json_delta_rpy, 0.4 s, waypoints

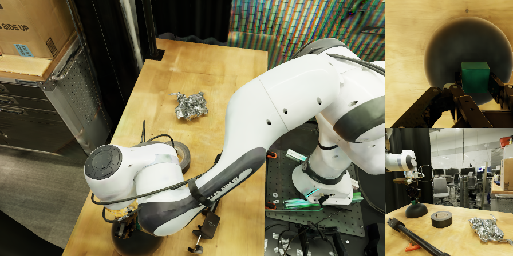R 558 355 105, 0 1 -100, 0 100 1, 34. Camera 352 514 852, 14 -56 -82, -97 -24 0

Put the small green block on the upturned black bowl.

{"arm": {"position": {"x": 7.7, "y": -0.1, "z": -0.7}, "rotation": {"roll": -0.9, "pitch": 0.0, "yaw": -0.8}, "grip": 0.00}}
